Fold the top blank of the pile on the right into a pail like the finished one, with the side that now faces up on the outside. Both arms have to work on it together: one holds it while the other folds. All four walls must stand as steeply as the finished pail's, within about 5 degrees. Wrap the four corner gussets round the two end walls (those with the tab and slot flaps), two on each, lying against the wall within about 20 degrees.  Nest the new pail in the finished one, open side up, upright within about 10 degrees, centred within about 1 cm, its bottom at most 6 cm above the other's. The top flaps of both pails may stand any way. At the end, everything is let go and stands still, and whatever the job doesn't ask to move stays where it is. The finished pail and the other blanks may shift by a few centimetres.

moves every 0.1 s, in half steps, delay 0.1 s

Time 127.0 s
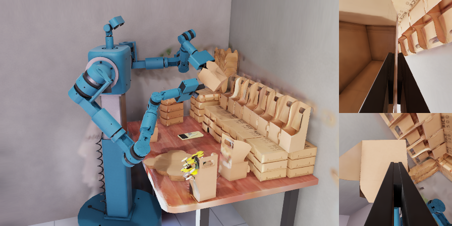C520 R546614681583497556467579553000e465661580 L565603702561557445572490569002e523611799

R508476483496494504500e521468475
R508476485496494504500e520468478
R508476485496496504500
R505482489
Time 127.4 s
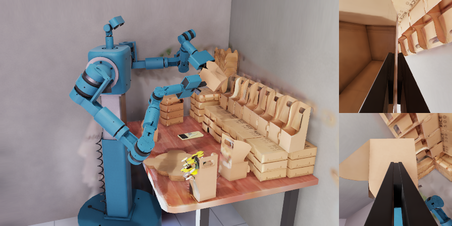C520 R548610678580502560461578549000e470653574 L565603702561557445572490569002e523611799

R505482489496496502500
R507480487494494505500
R508474483496494504500e515472486
R508476485496494504500e511480493
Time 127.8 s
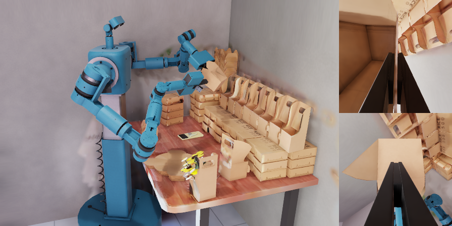C520 R549606675577506563458579544000e475645569 L565603702561557445572490569002e523611799

R507476487497496506500
R508476485497496506500
R508474485496494504500
R505482487e505500508
